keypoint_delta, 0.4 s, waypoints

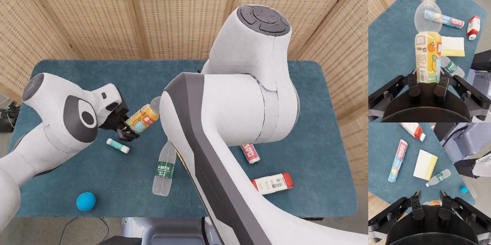R 37 518 200, -19 98 -4, -65 -15 -75, 53. L -172 677 240, 42 91 5, 47 -17 -87, 57. Camera 857, 0 93 36, 100 0 0

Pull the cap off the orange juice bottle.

R408498569491504477456481513 L465521520542459535603436476
